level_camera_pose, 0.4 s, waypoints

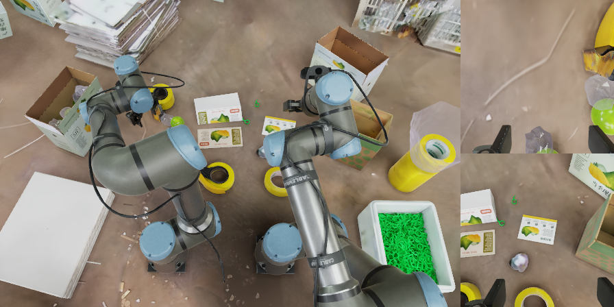R 231 847 599, 1 89 46, 100 -1 -2, 87. L -348 1111 741, -1 100 0, 64 1 77, 72. Camera 1269, -1 89 46, 100 1 0
R558712400501589546600499498087 L413778435499600500564501577072

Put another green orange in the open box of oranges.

R558712400501589546600499498088 L440798413500600500569500572072
